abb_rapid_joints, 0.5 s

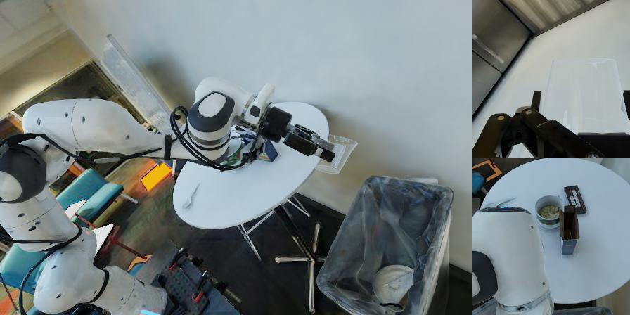R joints -23 21 -14 -102 -58 145 53, 572 -503 163, 9 -75 -66, 75 49 -45, 81. Camera 239 -762 519, 39 77 -50, 60 -63 -50
MoveAbsJ [-23.0,21.2,-13.6,-101.9,-57.7,145.0,52.8], vmax, fine, tool0;
g_MoveTo 81.4;

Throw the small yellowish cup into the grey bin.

MoveAbsJ [-37.2,27.7,-0.8,-87.7,-20.7,133.2,17.3], vmax, fine, tool0;
g_MoveTo 81.6;
